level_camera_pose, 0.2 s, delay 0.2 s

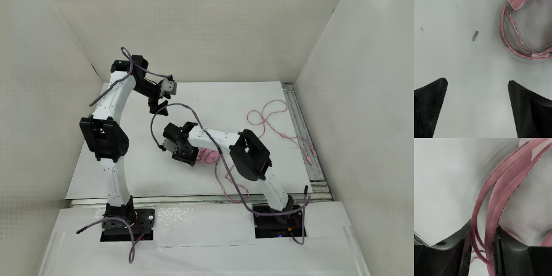R -64 822 357, -13 99 2, 26 1 97, 21. L -171 651 551, 68 73 8, -3 14 -99, 79. Camera 857, 0 86 51, 100 0 0
R484706339487599502526501597021 L457663388568573508497514401079

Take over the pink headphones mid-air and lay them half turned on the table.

R485697338488599505515497599000 L461663384568573505493513401078
